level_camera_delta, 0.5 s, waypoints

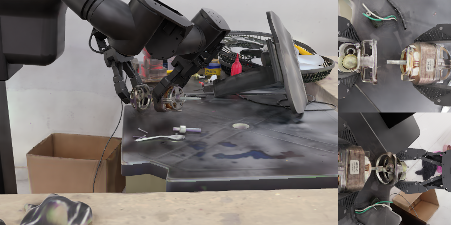R -18 370 1351, -50 79 36, 58 0 82, 77. L -113 398 1426, 34 91 -22, -55 0 -83, 53. Camera 428, 0 30 95, 100 0 0

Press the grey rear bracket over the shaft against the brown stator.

R501495499500500500459 L501492499499503498458
